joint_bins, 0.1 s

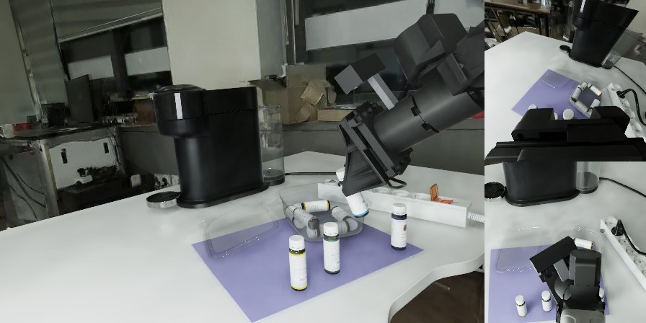R joints -14 91 45 11 -25 -28, 409 -43 135, 82 24 -52, 38 -91 16, 20. Camera 71 313 294, 87 -45 -22, -47 -88 -9

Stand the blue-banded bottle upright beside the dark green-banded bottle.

124 136 120 152 125 136 32
